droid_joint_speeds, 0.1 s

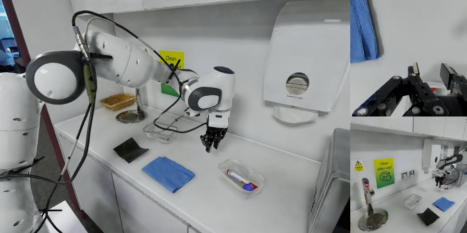R joints -6 20 -14 -99 16 120 74, 636 -172 103, 9 12 -99, 98 -19 6, 38. Camera 46 -538 574, 65 63 -43, 69 -72 -2

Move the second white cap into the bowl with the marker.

[0.10, -0.02, 0.12, -0.02, -0.01, -0.03, -0.20, 0.57]
